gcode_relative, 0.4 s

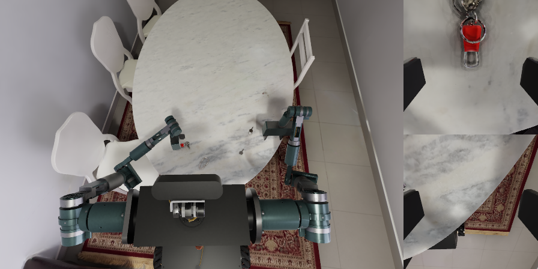R 427 -425 145, 1 -2 -100, -2 -100 2, 80. L 440 127 64, 0 0 -100, -99 -16 -1, 80. Camera -47 -39 1204, 43 1 -90, -1 -100 -2

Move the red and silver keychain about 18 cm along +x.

T2 G91 G1 X0.5 Y-1.2 Z29.4 A-0.2 B-0.1 C0.0 S79.2
